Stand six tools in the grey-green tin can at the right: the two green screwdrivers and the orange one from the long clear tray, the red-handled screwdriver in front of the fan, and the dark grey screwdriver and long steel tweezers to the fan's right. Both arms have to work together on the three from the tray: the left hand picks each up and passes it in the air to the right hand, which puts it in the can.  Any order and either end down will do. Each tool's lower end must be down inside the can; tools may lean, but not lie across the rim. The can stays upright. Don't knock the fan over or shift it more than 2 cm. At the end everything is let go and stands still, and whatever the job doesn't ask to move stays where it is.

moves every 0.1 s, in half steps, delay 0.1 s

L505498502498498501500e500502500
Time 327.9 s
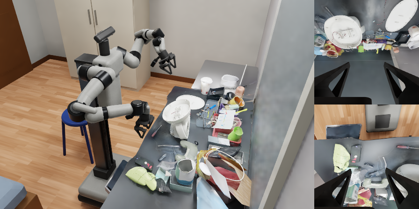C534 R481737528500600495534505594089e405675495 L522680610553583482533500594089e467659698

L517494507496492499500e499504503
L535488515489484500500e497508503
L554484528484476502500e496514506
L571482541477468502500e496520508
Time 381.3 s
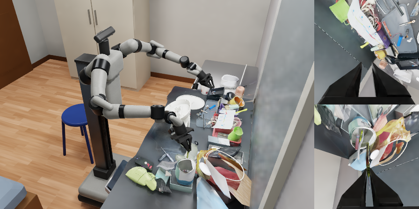C534 R538715471539586468583482553008e431668498 L592721625569570481464556575026e484675685

L510600499484464520500
L504604492485468518500
L499604485487470517500
L497604486489470517500
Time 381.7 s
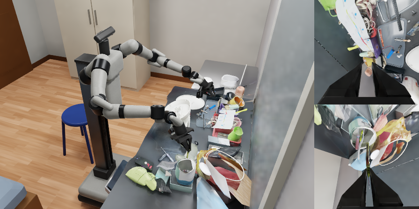C534 R538715471539586468583483553008e431668498 L595739625564576489440558556026e487687676

L497602484487470517500
L497602484487472517500
L497586486490476514496
L501564491493480509500
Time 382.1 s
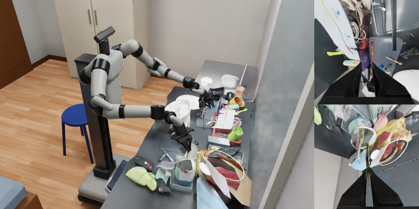C534 R538715471539586468583483553008e431668498 L594760623555583495424553537026e488697665

L504528492495490504500
L503508497
L505494502
L504496505
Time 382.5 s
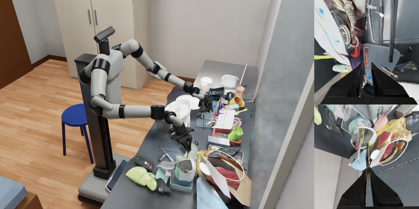C534 R538715471539586467583483553008e431668498 L594767621552585495419551531023e489700659

L504496505
L504496505
L503498503
hold
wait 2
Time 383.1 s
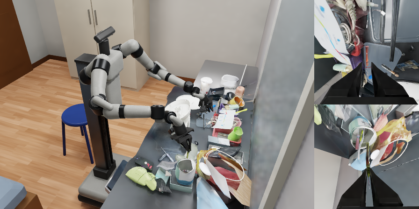C534 R538715471539586467583483553008e431669499 L594767622552585496420551531023e489700659

hold
R501524496
R499548492
R499578496
R497594499
R499598503
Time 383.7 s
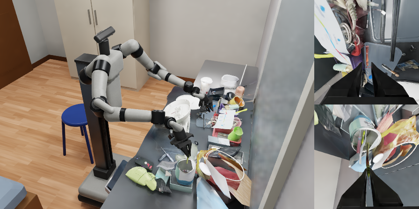C534 R538725469538586466583484553008e432672499 L594766622553585496420551531023e489700659

R499594504
R501576504
R502558506
R504542505
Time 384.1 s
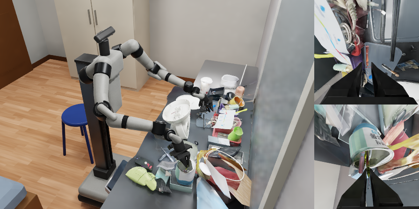C534 R537742469537586466583484553008e434680502 L594766622553585496420551531023e489700659

R503534503
R503520501502500499514
R501510502502500499513
R500500500501500497510
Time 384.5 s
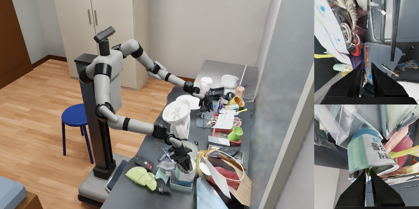C534 R538747469538586467583484553015e435682503 L594766622553585496420551531023e489700659

hold
hold
R497500497
R497500497
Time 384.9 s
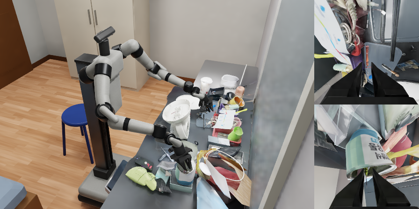C534 R538747469538586467583483553020e435683503 L594766622553585496420551531023e489700659

hold
hold
hold
hold
R490478508
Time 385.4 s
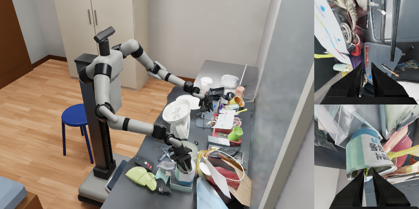C534 R538747469539586467583483553020e434682502 L594766622553585496420551531023e489700659

R482454515
R463422528499500504500
R450402539500502506500
R433424562505500513500
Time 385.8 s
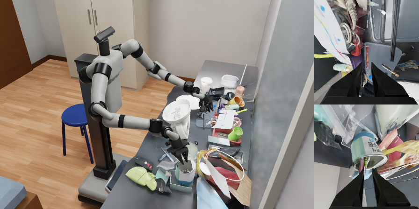C534 R533737475538587469583483553020e427677499 L594766622553585496420551531023e489700659

R420452575507502521500
R416490593509502526500
R420512598510502528500
R439542598512500530500
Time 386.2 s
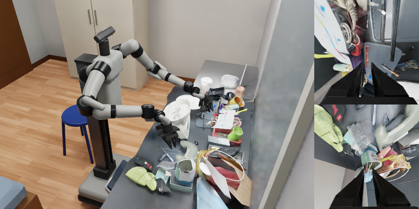C534 R518730493525594475585491551020e417668495 L594766622553585496420551531023e489700659

R457562594514500529500
R487588589515502524505
R508604588514500523505
R521612573511500519506
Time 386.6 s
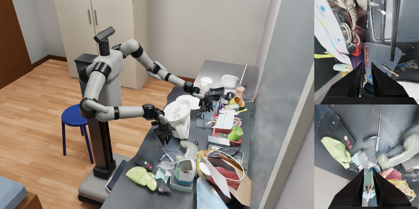C534 R510744510506598483586503550023e420674497 L594766622553585496420551531023e489700659

R528610567510498518500
R525582555508498512500
R520558544505498509500
R512524523e528504513
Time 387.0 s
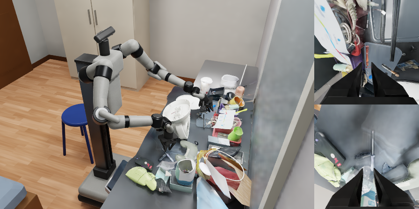C534 R514764520495599490586510550027e430688504 L594766622553585496420551531023e489700659

R507504508e516490503
R511490502
R514488497
R508494499
